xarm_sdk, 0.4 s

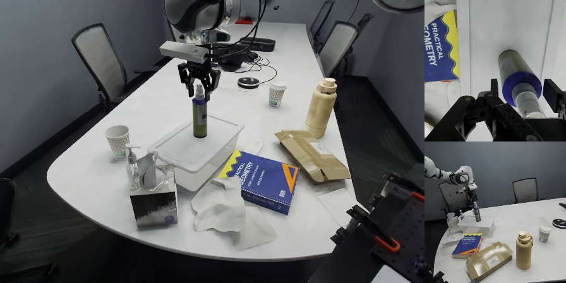R 732 137 267, 0 0 -100, 94 34 0, 56. Camera 142 573 606, 63 -53 -57, -63 -77 2
arm.set_servo_cartesian([731.9, 136.7, 267.1, -179.8, -0.1, 110.0])
arm.set_gripper_position(547)

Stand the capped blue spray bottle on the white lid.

arm.set_servo_cartesian([731.0, 135.7, 320.8, -179.6, 0.2, 110.3])
arm.set_gripper_position(549)
